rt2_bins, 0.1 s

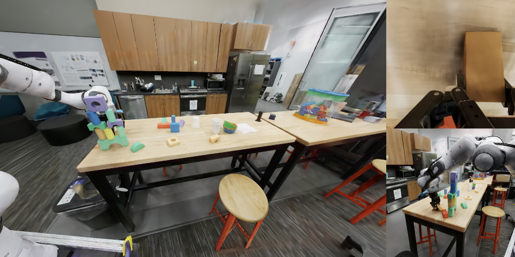R 631 82 25, -19 -19 -96, 39 -92 10, 38. Camera -51 -500 483, 87 2 -49, 3 -100 2

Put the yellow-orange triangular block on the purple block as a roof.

0 128 128 136 128 128 128 255
